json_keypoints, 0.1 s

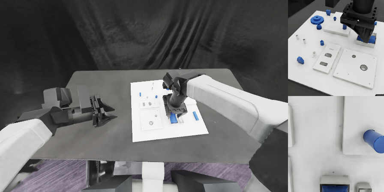R 345 -106 41, 8 1 -100, 5 -100 0, 47. L 344 182 130, 37 -82 -43, -91 -41 0, 35. Camera 157 37 547, 54 1 -84, -4 -100 -4
{"right": {"points": [336.3, -106.8, 160.9, 343.6, -72.4, 41.4, 347.1, -139.4, 41.1]}, "left": {"points": [299.3, 280.6, 182.1, 318.8, 170.7, 130.3, 368.7, 193.1, 130.3]}}

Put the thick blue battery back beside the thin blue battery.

{"right": {"points": [336.3, -106.8, 160.9, 343.7, -73.5, 41.4, 347.0, -138.2, 41.1]}, "left": {"points": [299.4, 280.5, 182.0, 318.8, 170.5, 130.2, 368.9, 193.1, 130.2]}}
